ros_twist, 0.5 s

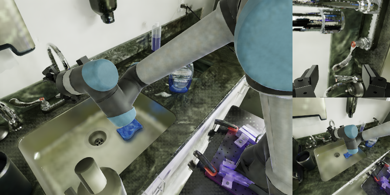R 661 368 187, 84 20 -50, -49 -11 -87, 57. Camera 116 489 576, 49 -53 -69, -74 -67 -1

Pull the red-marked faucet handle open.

twist: {linear: {x: 0.079, y: 0.112, z: -0.076}, angular: {x: 0.00, y: 0.00, z: 0.03}}
gripper: {position: 0.057}
